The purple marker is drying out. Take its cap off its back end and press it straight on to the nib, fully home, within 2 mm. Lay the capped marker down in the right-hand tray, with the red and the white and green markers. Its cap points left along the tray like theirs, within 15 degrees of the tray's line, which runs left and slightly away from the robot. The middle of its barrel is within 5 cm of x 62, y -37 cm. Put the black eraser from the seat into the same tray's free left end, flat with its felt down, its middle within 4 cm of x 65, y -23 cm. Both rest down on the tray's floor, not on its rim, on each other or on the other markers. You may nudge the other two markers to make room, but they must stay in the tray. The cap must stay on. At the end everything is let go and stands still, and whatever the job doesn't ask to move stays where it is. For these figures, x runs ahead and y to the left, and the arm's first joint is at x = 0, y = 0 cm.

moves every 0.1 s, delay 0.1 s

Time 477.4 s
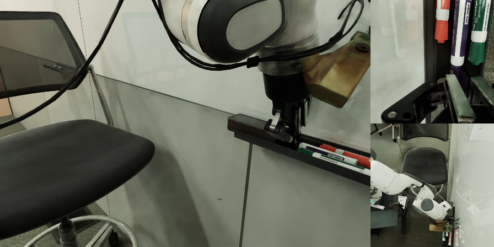C522 R549556362532590529434543438016e445436297

R499501499500501501513
R499500499500501501513
R500499499500501500505
R498494497
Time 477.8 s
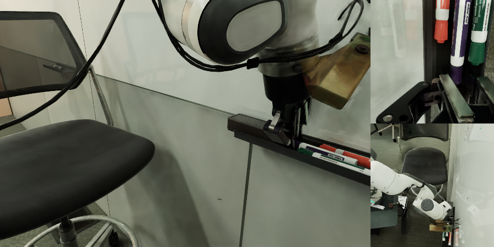C522 R549557362531591529434543438029e445436297

R496489495
R493481493
R490474490
R485461486
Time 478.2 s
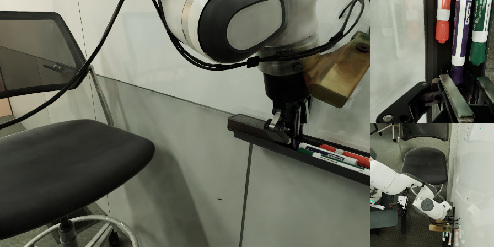C522 R549553362533590529434544439029e443434296

R478453480
R475451478
R473453478
R475463482
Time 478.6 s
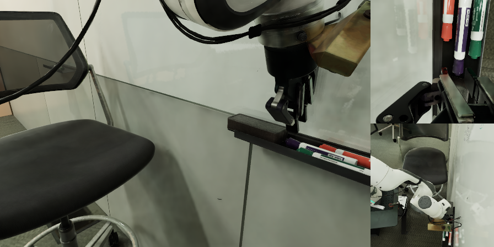C522 R547541358533590528434543438029e437429293

R477474486
R481485490
R484492493
R487495494
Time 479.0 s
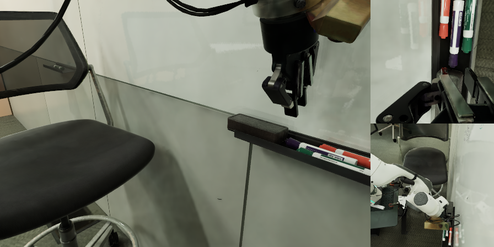C522 R545537356533590528434543438029e432426291

R488496495
R491495496
R494495497
R497497498
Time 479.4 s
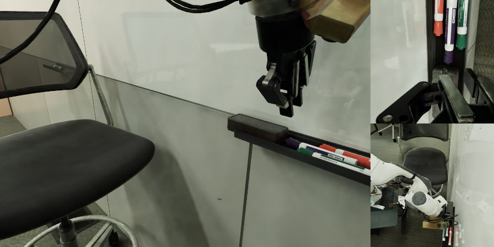C522 R542536355532591528432542440029e430425290

hold
hold
R502501501
R502501501
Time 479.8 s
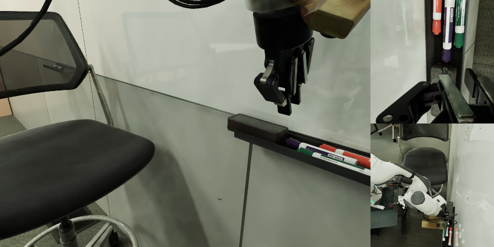C522 R541536355532591528433542439029e429424290

R502501501
R502501501
R502501501
R502501501
R502501501
R502501501
R502501501
R502501501
R502501501
R502501501
R502500502
R502499502
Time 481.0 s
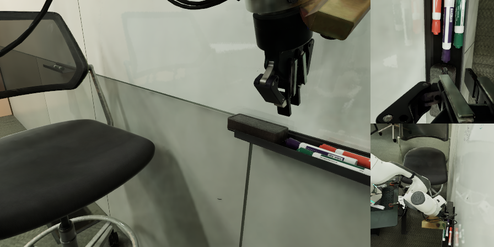C522 R541536355532591528433542439029e429425290

R502499501
hold
hold
hold
hold
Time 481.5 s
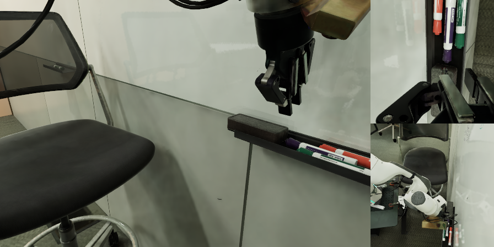C522 R542536355532591528433542439029e429425290

hold
hold
hold
hold
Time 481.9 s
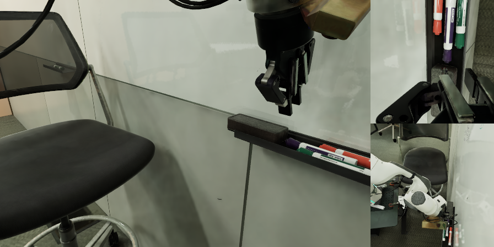C522 R542536355532591528433542439029e429425290

hold
hold
hold
hold
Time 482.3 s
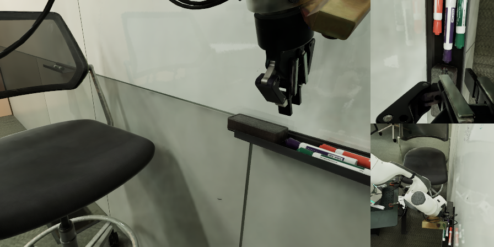C522 R542536355532591528433542439029e429425290

hold
hold
hold
hold
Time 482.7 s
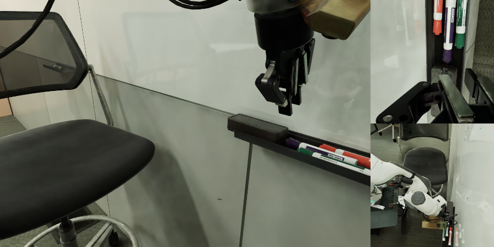C522 R542536355532591528433542439029e429425290

done
